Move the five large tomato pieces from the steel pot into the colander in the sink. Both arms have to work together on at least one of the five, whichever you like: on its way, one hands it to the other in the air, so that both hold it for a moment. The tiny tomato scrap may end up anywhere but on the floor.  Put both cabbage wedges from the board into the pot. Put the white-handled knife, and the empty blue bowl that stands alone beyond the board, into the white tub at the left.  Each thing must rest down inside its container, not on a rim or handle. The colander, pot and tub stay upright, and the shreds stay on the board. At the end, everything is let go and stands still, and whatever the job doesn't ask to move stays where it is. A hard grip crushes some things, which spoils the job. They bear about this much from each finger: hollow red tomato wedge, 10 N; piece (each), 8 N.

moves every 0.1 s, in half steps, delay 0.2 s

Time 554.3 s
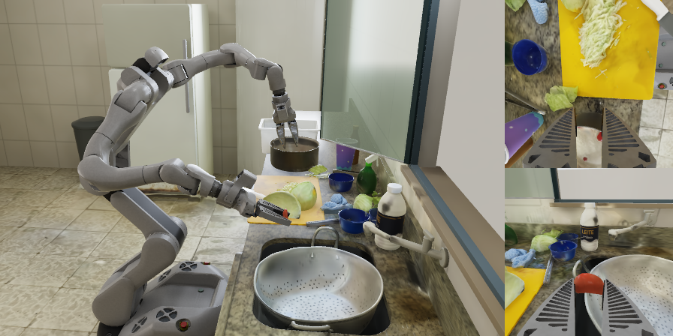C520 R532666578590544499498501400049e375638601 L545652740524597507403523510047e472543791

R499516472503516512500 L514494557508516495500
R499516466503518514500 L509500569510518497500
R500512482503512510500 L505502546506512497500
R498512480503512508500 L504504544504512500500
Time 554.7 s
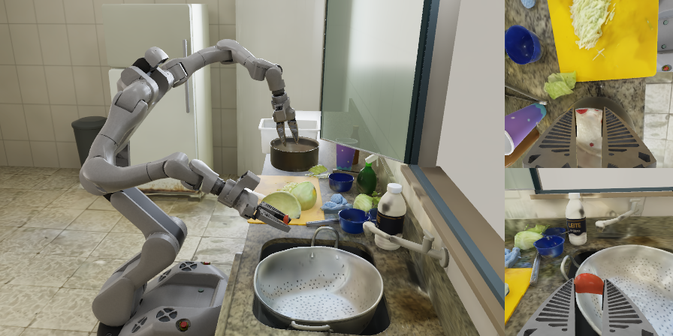C520 R532669573586551491488503401049e381639601 L546653752526596511405523521047e468540796

R495522472503516512500 L504512560504516500500e471494533
R495524468506518516500 L503516572504518500500e466496540
R498512480503512510500 L512500543502514498500
R498512478503514510500 L508510539500516502500
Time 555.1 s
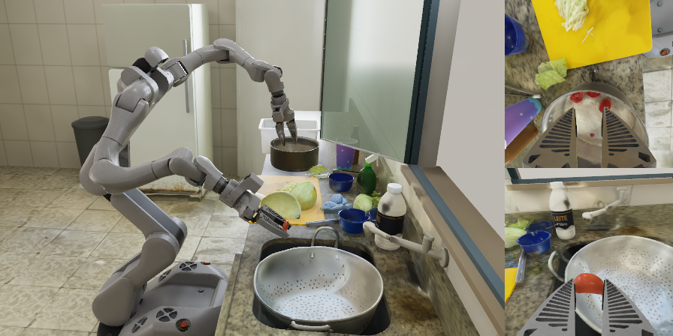C520 R530672567580558483476504403049e388641602 L546656765527596511408522532047e463541802

R493522473503518514500 L503528554501522506500
R495520466505518514500e546498495 L498536562501522510500
R494520464506520516500e545490489 L496546541499522514500
R490520459502520516500 L492554523500522516500
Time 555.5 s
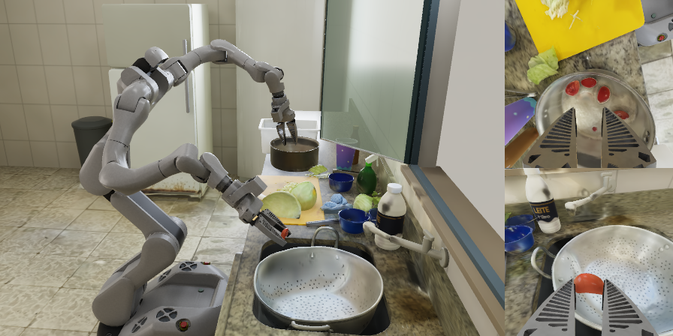C520 R529675562573564477466504406049e396642602 L547660774524597509412519543047e461543806

R492512465501516514500 L489556513500520518500e530510475
R496508482503510508500 L491538509501512512500e523500473
R499508486503508506500e508480479 L498524496501510508500
R497512486501508508500e501476472 L495524492501510508500
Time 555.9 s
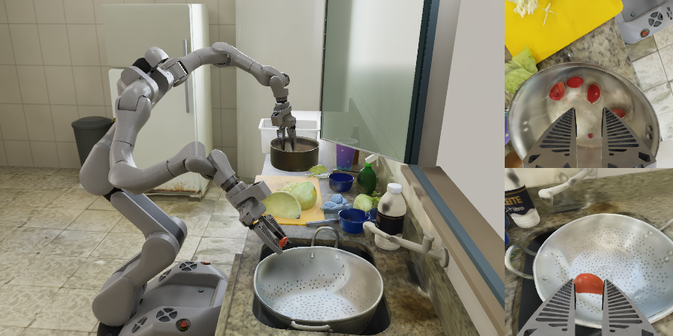C520 R527678555564571470455502411049e403640601 L545669778515599506416509553047e464546804

R491508471499510508500 L493526493501510510500
R496504480501508506500 L491524493501508510500
R499504488501506506500 L493520495499506508500
R497506494501504506500e498478478 L494516497499506506500e514498476
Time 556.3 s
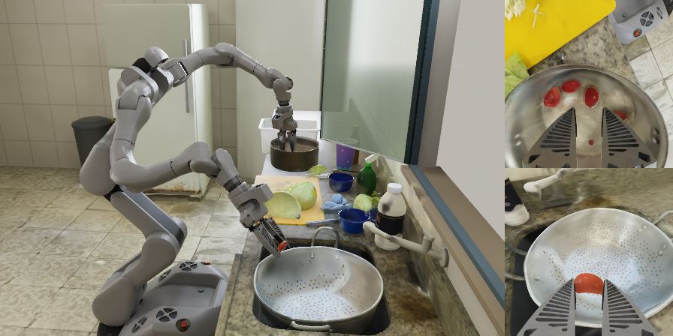C520 R526680552558574467449501414049e405637597 L545673777509599506419504558047e468546800

R497506494e489476473 L494514497501504506500e513494474
R494502481498506504500 L501506492500506504500
R495508488500506504500 L499510492500506504500
R499504494e499484486 L496512496
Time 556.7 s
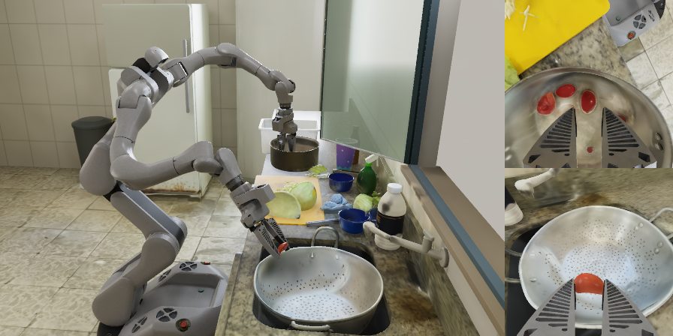C520 R525682551555576466447500415049e405634595 L544676776506600506420501560047e470547797

Re492484485 L496508496
R497502494 L498502496e503496492
L498502496e503494492
R500506502 L504498498
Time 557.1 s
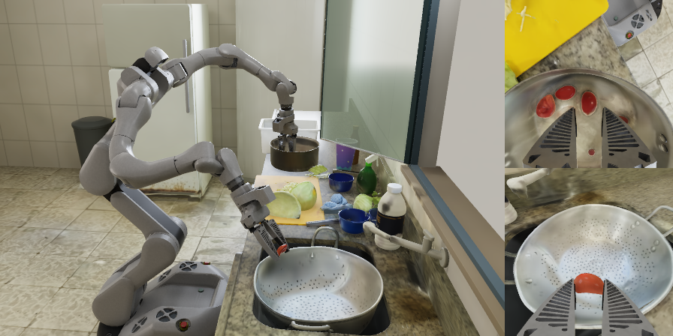C520 R525681550555576465446500416049e405633594 L543677776504600506421500561047e471547795

R500506504 L502498496
hold
hold
hold
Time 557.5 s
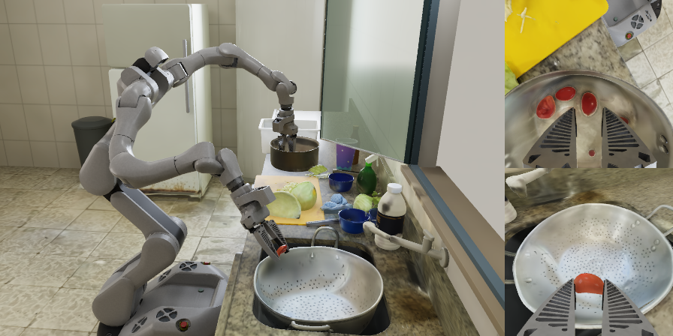C520 R525682550554577466446500416049e405633594 L543677776505600506421500561047e472547794

hold
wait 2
L500510500500502500500
L500520500
L498532502500504502500
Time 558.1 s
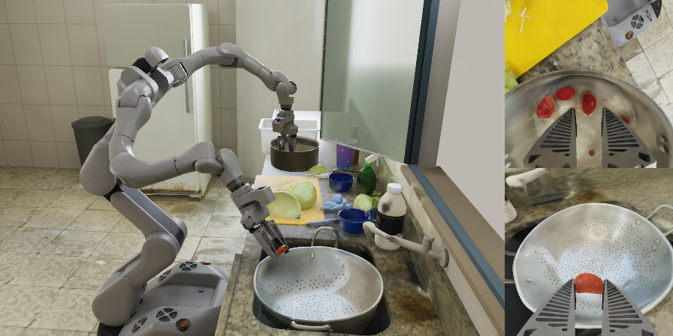C520 R525682550554577466446500416049e405633594 L543678775505600505421501562047e472548794

L501534506500506500500
L501530506
L499524506502504500500
L499520506
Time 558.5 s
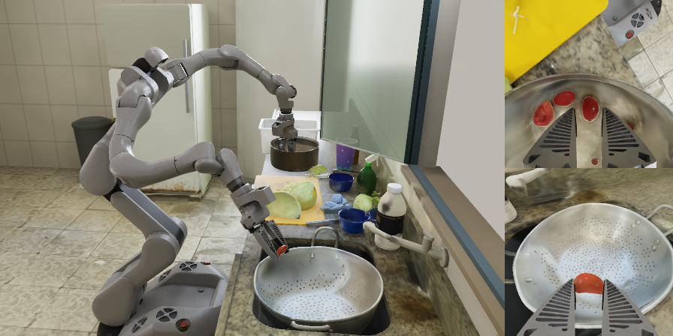C520 R525682550554577466446500416049e405633594 L543683775505600505423501564047e473549794

L501518506
L503516506
L503514506500502500500
L503508506
